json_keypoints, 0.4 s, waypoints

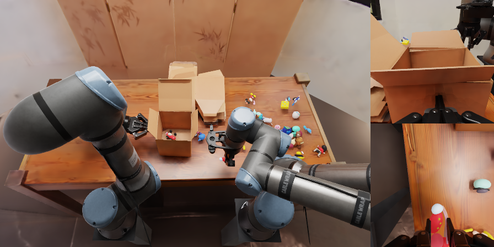R 224 -168 94, 0 -1 -100, 100 -4 0, 24. L 353 143 116, -2 -96 -27, -100 1 4, 0. Camera -159 7 983, 53 0 -85, 1 -100 0
{"right": {"points": [224.7, -167.1, 213.6, 202.7, -167.0, 93.6, 246.3, -168.8, 93.6]}, "left": {"points": [354.9, 258.6, 149.0, 342.9, 143.1, 116.8, 362.9, 143.0, 116.1]}}

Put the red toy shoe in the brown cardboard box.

{"right": {"points": [263.0, -102.5, 318.5, 236.3, -94.1, 201.4, 255.4, -88.3, 199.2]}, "left": {"points": [354.8, 258.5, 148.8, 342.7, 143.0, 116.7, 362.8, 142.9, 116.0]}}
